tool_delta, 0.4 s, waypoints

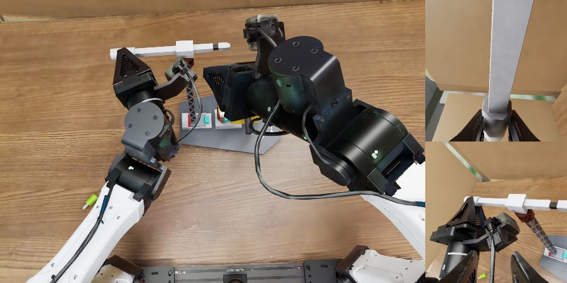R -12 472 271, -67 44 60, 73 55 41, 28. L -174 543 346, -40 -4 92, 3 100 6, 20. Camera 900, -3 94 33, 100 4 0

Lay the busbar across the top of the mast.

R500500500500500500499 L532503492498509498497
